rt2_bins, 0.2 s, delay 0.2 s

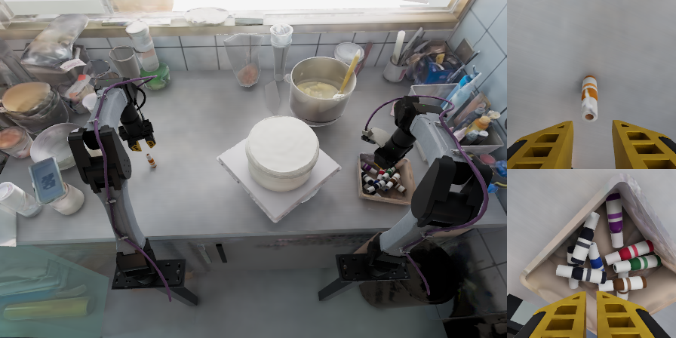R 293 -398 128, 6 1 -100, 61 -79 3, 3. L 401 388 106, -8 -3 -100, 35 -94 0, 26. Camera -176 32 882, 52 -2 -85, -3 -100 0

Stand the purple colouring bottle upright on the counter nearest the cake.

0 137 124 123 133 115 137 200 128 128 128 128 128 128 184
